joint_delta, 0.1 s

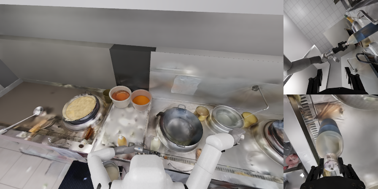R joints 120 32 130 -60 97 -39 53, 333 -648 269, 0 -2 -100, 93 -37 1, 31. L joints -54 36 97 -88 79 -13 51, 272 -105 264, -25 -96 9, 51 -21 -83, 51. Camera -52 33 1324, 70 2 -71, 3 -100 0

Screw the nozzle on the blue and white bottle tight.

R500510505505507502510469 L500500500500500500500501
